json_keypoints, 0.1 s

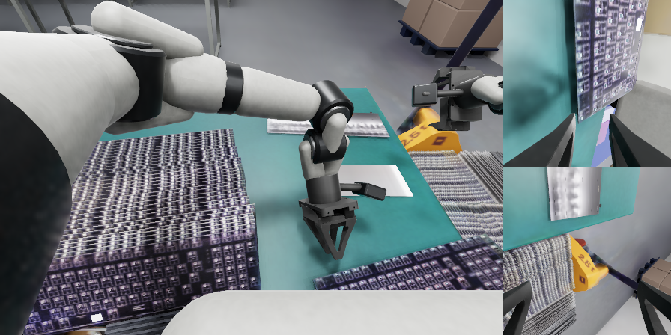R 586 -383 158, 71 0 -71, 71 0 71, 89. L 266 -89 62, -69 -17 -71, -68 -18 71, 27. Base. Camera 65 60 481, 70 -1 -72, 0 -100 1
{"right": {"points": [501.0, -382.6, 243.1, 547.6, -382.9, 119.8, 624.5, -382.7, 197.0]}, "left": {"points": [348.6, -68.3, 147.2, 250.0, -93.1, 79.2, 282.4, -84.8, 45.7]}, "base": [0.0, 0.0, 0.000]}

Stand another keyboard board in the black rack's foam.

{"right": {"points": [501.0, -382.3, 243.0, 547.2, -382.7, 119.4, 624.8, -382.6, 197.3]}, "left": {"points": [347.2, -69.9, 141.4, 248.0, -95.4, 74.2, 281.3, -87.0, 39.6]}}
